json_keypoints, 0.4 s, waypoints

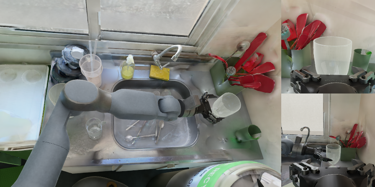R 303 -453 273, 89 37 -27, 38 -92 1, 103. L 588 -354 109, 42 -87 -25, -90 -43 -1, 103. Camera 142 59 863, 45 -4 -89, 26 -95 18
{"right": {"points": [196.7, -497.2, 305.3, 279.8, -396.2, 272.4, 327.1, -509.9, 273.1]}, "left": {"points": [537.4, -249.2, 138.7, 532.2, -380.5, 108.7, 643.0, -327.6, 109.5]}}

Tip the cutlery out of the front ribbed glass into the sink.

{"left": {"points": [514.2, -207.6, 165.4, 508.0, -338.9, 135.4, 619.5, -286.6, 136.2]}}
